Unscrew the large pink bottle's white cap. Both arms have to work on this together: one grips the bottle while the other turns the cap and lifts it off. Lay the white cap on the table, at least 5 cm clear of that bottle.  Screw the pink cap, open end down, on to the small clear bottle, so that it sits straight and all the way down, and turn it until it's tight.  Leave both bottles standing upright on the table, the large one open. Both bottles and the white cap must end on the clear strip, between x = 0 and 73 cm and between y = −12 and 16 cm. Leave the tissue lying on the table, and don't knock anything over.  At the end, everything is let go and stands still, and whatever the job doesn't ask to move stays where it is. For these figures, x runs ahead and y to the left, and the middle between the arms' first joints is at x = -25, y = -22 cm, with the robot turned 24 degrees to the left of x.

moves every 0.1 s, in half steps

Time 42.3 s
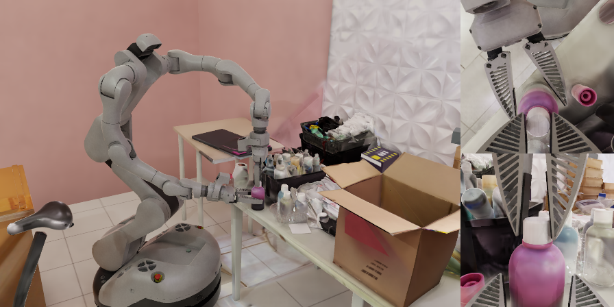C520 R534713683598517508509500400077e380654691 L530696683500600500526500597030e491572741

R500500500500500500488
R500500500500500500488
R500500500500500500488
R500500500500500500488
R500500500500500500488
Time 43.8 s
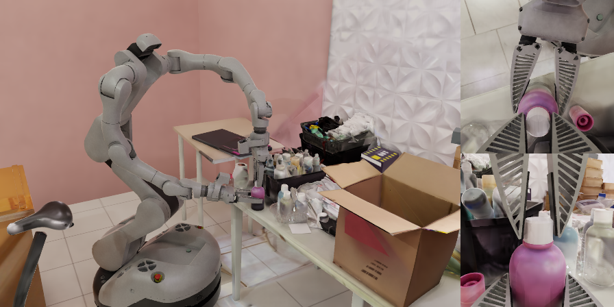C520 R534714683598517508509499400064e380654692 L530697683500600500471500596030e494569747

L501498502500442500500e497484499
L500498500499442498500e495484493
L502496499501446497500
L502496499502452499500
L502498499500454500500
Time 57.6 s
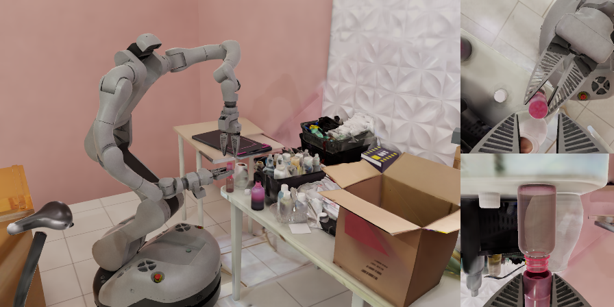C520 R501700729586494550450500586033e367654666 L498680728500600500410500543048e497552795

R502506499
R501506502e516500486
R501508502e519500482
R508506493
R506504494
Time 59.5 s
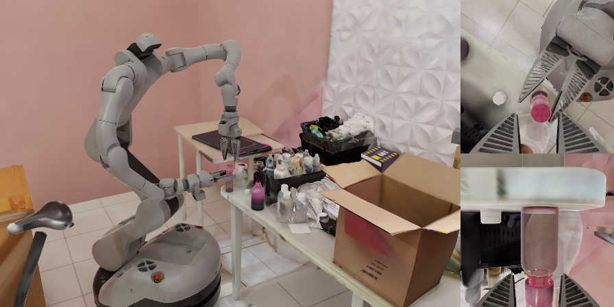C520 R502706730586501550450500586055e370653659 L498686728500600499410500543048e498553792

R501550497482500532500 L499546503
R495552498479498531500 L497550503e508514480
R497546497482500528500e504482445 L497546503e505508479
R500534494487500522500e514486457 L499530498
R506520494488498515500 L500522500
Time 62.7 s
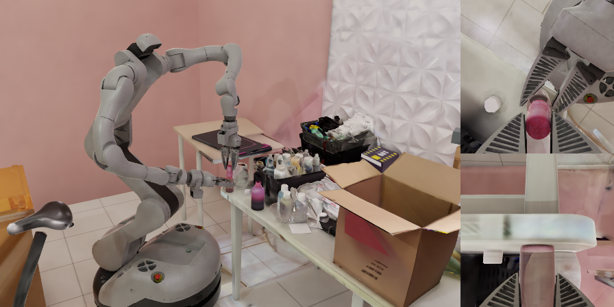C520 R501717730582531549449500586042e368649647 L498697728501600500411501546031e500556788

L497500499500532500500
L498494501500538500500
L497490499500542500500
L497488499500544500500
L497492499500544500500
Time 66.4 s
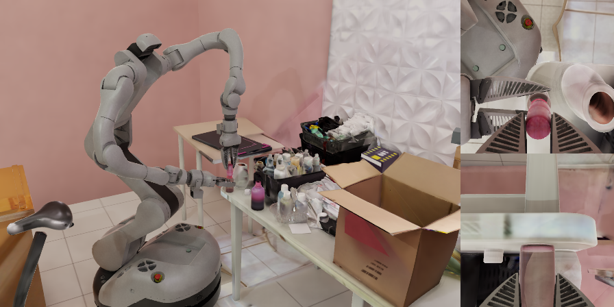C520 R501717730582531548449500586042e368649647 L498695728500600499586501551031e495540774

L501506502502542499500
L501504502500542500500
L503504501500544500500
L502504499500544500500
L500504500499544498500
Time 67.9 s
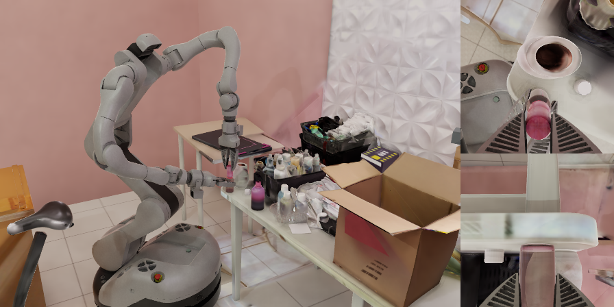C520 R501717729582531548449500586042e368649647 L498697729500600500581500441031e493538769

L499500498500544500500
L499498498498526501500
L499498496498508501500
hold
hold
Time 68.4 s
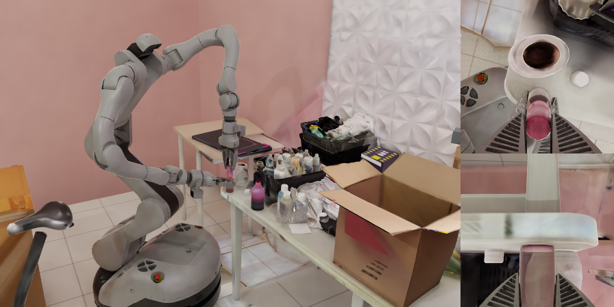C520 R501717730582531548449500586042e368649647 L498697729500600500571500429031e492536768

L500500500
hold
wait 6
L500500500500500500514
L500498500500500500507
L501498502502484499510
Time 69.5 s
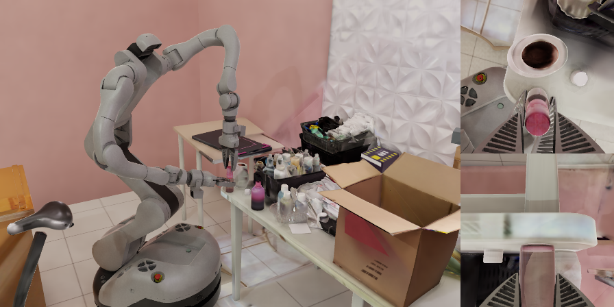C520 R501717730582531549449500586042e368649647 L498697728500600499572500430039e492536769

L499500503502470499505
L501502504502442499500
L499504504501422502500
L502506510503416501500
L502508510503414501500
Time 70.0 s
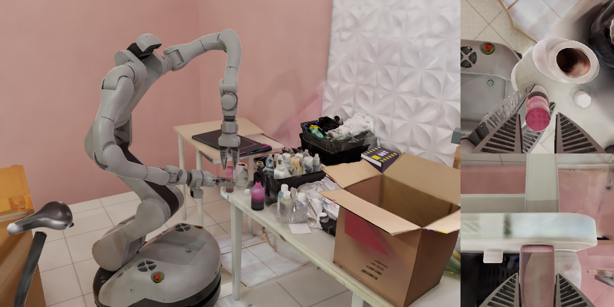C520 R501717730582531549449500586042e368649647 L498696728500600499598500482043e495541773

L501506508503414501500
L500506506503414501500
L501504502502416499500e513528529
L503504501500416500500e511528536
L498506501499414503500
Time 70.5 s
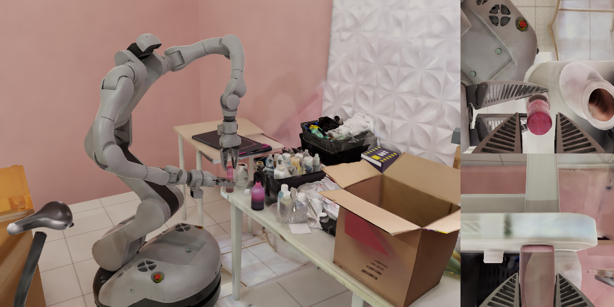C520 R501717730582531548449500586042e368649647 L498697728500600500583500555043e498547780

L501506502500414500500
L498504501500414500500
L496504501500414500500
L497504503500414500500e503534550
L494504502498412501500e503538550
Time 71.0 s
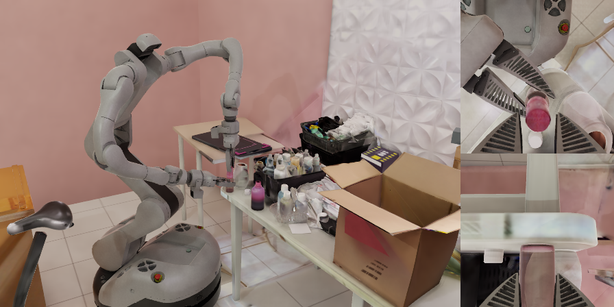C520 R501717730582531548449500586042e368649647 L499697728501600500522500598043e498552789

L491506503499412503500
L493504505501414502500
L494504502501420502500
L493506505501428502500
L494506502500446500500
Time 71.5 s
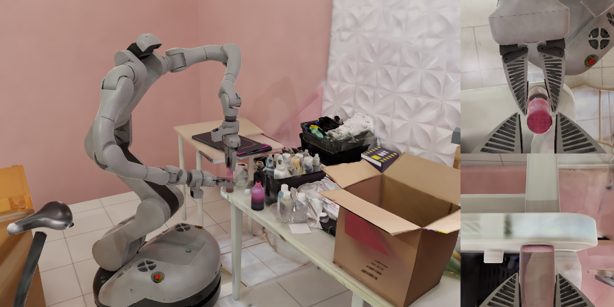C520 R501717730582531548449500586042e368649647 L498697729501600500454500589043e499558794

L492506503500460500500e502532512
L492504501499478503500e502524512
L488508507501492504500
L491504503
L494504500
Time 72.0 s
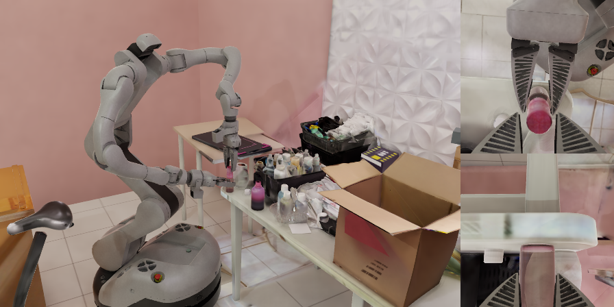C520 R501717730582531548449500586042e368649647 L498697729501600500443500582043e499561795

L494504500
L494502500
hold
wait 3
L500500500500500500495
L500500500500500500495
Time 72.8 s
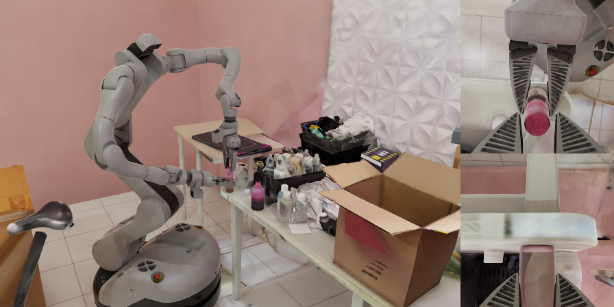C520 R501717730582531548449500586042e368649647 L498697729500600500442500582040e500562795

L500500500500500500491
L500500500500500500491
L500500500500500500491
L500500500500500500491
L500500500500500500491
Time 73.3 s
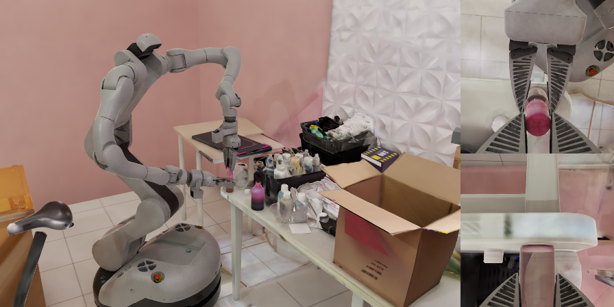C520 R501717730582531548449500586042e368649647 L498697729500600500442500582030e500562795

L500500500500500500495
L500500500500500500495
L500502500500510500495
L500502500500520500505
L500500500500532500500
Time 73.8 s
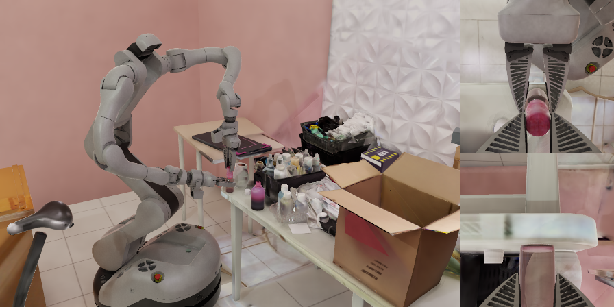C520 R501717730582531548449500586042e368649647 L497697729500600500450500587030e499561794

L500496500500538500500
L500494500498542501500
L500494500498544501500
L502498499500546500500
L502502499500546500500
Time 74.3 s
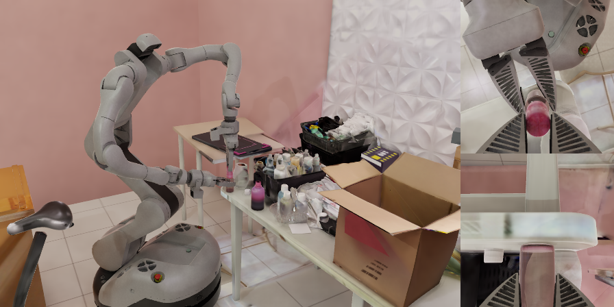C520 R501717730582531548449500586042e368649647 L497697729499600500486500599030e499557794

L502504499500544500500
L501502502500544500500
L500500500499544498500
L500496500500546500500
L500496500500546500500
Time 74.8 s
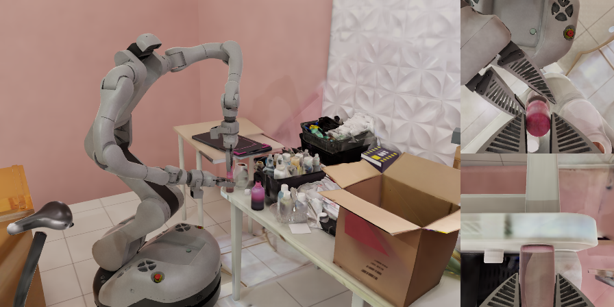C520 R501717730582531548449500586042e368649647 L498697729500600500525500597030e499555792

L500500500500500500500
L500500500500500500500
L500500500500508500500
L500500500500508500500
hold
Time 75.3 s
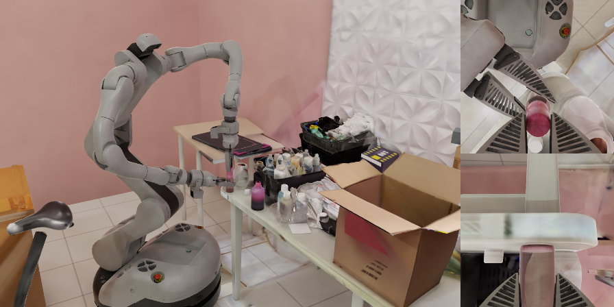C520 R501717730582531548449500586042e368649647 L497697729499600500529500596029e499554791

hold
L500500500500506500500
L502500499500512500500
L500500500500518500500
L500500500500500500500
L500500500500500500500
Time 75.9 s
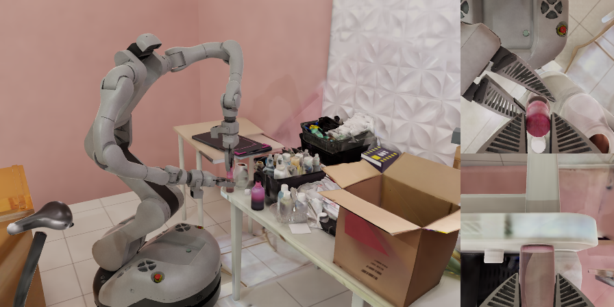C520 R501717730582531548449500586042e368649647 L497697729499600501534500594030e499554790

hold
hold
hold
hold
L500500500500506500500
L500500500500512500500
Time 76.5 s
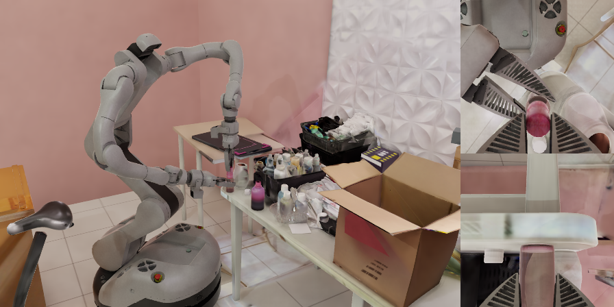C520 R501717730582531548449500586042e368649647 L497697729499600501537500593030e499554790

L500500500500518500500
L500500500500500500500
L500500500500500500500
hold
hold
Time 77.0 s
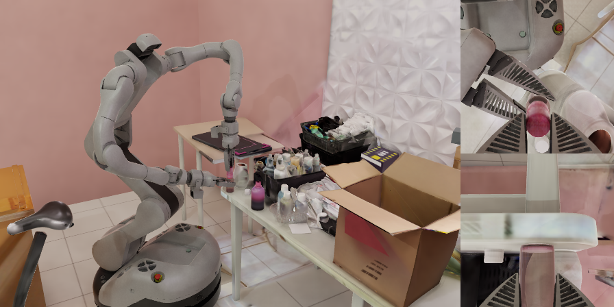C520 R501717730582531548449500586042e368649647 L497697729500600501541500591030e499553789

hold
hold
R505500496 L506500498
R510500492 L512500493
R510500492 L511500494
R507500495 L507500495
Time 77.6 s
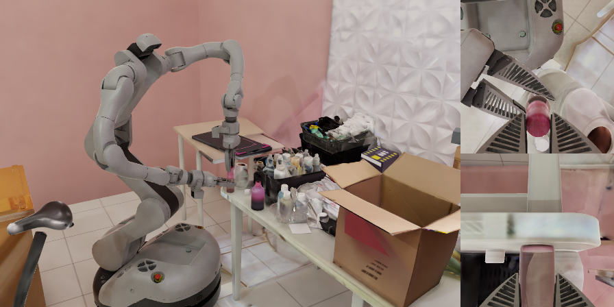C520 R502717729582531549449501586042e369649647 L498697728499600501542500591030e499553788

R505500496 L506500498
R505500496 L504500499
R503500497 L504500499
R503500497 L504498499
R503500497 L504498499
R503500497
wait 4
R499502498500502500514 L500500500500500500514
R499500498500502500505 L500500500500500500506
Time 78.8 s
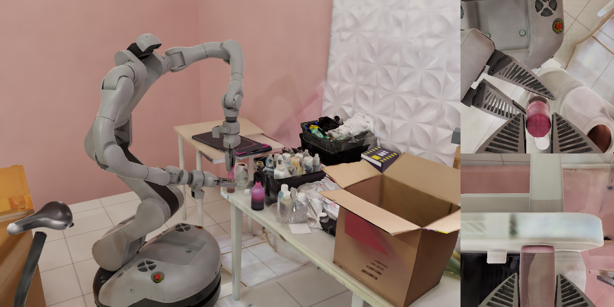C520 R503717729582531548449500586047e369649647 L499697728499600501542500591035e499553788

R498500501500500500509 L500498500500500500512
R496498501500500500505 L500498500500500500507
R487494494500500500507 L500484500500500500506
R479492489e494486472 L500472500
R464488477e483476459 L497458499
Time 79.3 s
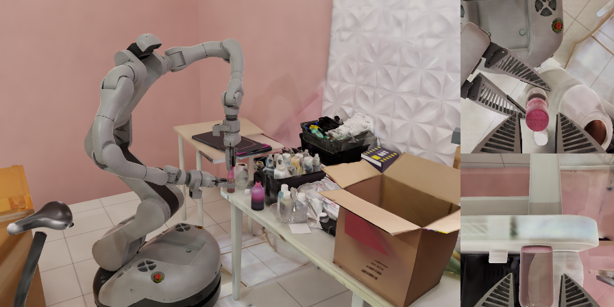C520 R499716727582531548449500586056e367647644 L499694728500600501541499591044e498551789

R456478472 L496452499
R448478468 L497450499
R443484472 L497452499
R455488476 L497462499
R466490483 L498472501
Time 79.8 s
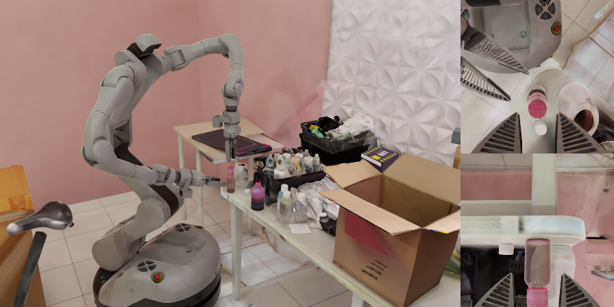C520 R489712720582531548449500586056e361641636 L500684728500600501541500591044e496546792

R482492492 L496486501
R492494496 L496494499
R500496500 L494498500
R502496499 L494498500
R502496499 L496498499
R500496500 L496498499
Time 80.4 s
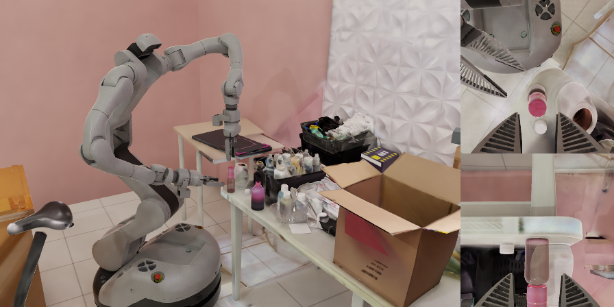C520 R487712720582531548449500586056e359639634 L499682728500600500541500591044e495545793

hold
hold
hold
hold
hold
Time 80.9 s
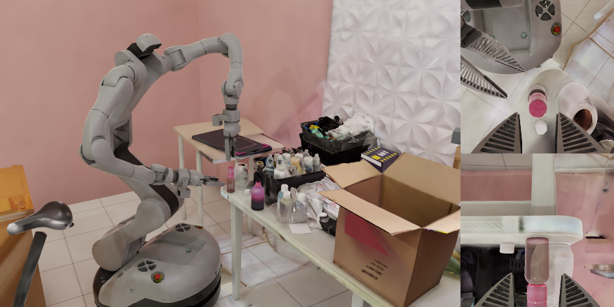C520 R487711720582531548449500586056e359639635 L499682728500600500541500591044e495545793

hold
hold
hold
hold
hold
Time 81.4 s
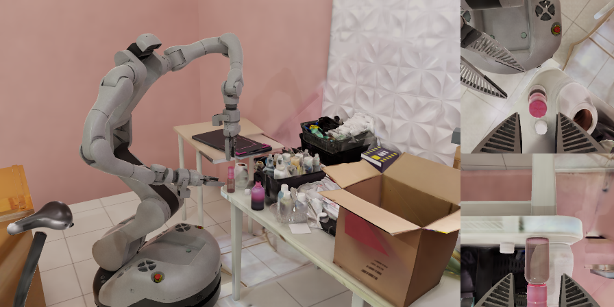C520 R487711720582531548449500586056e359639634 L499682728500600501542500591044e495545793

hold
hold
hold
hold
hold
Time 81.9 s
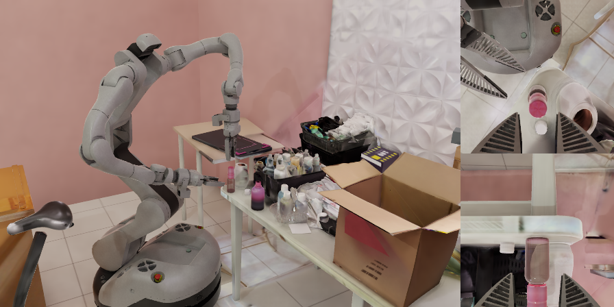C520 R487711720582531548449500586056e359639634 L499682728500600501542500591044e495545793

done
